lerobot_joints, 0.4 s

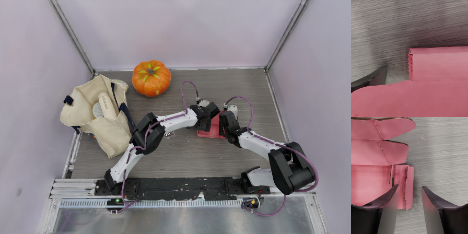R joints 23 75 29 -5 23 17, 286 -245 39, 68 -14 -72, -8 -99 11, 36. L joints -56 134 108 -45 -21 -43, 310 -93 20, 46 -5 -88, -16 -99 -3, 70. Camera -168 12 962, 50 1 -87, -1 -100 -2
{"right_j1.pos": 23.4, "right_j2.pos": 75.1, "right_j3.pos": 29.1, "right_j4.pos": -5.4, "right_j5.pos": 23.2, "right_j6.pos": 17.4, "right_grip.pos": 41, "left_j1.pos": -56.0, "left_j2.pos": 134.2, "left_j3.pos": 107.6, "left_j4.pos": -44.5, "left_j5.pos": -21.3, "left_j6.pos": -43.3, "left_grip.pos": 80}

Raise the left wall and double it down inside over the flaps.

{"right_j1.pos": 23.7, "right_j2.pos": 77.7, "right_j3.pos": 27.0, "right_j4.pos": -0.9, "right_j5.pos": 25.0, "right_j6.pos": 16.5, "right_grip.pos": 41, "left_j1.pos": -56.3, "left_j2.pos": 134.9, "left_j3.pos": 107.0, "left_j4.pos": -44.6, "left_j5.pos": -21.6, "left_j6.pos": -43.0, "left_grip.pos": 80}
